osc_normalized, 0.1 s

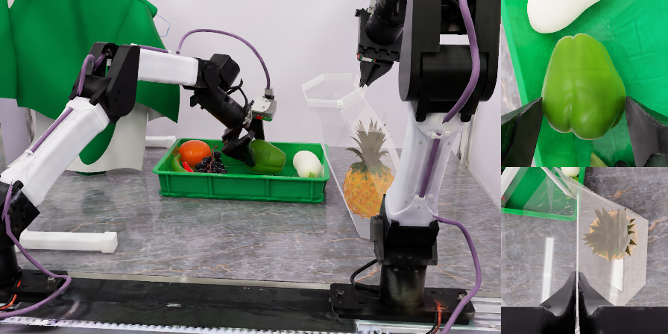R 284 -263 283, 69 18 -70, 9 -98 -17, 1. L 525 -55 67, 17 -72 -67, -85 23 -47, 73. Camera -733 -149 489, 93 8 -35, 9 -100 0

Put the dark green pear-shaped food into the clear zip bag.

[-0.002, 0.000, 0.001, 0.000, 0.000, 0.000, 1.00, -0.004, 0.001, 0.008, 0.002, 0.008, 0.001, 0.23]
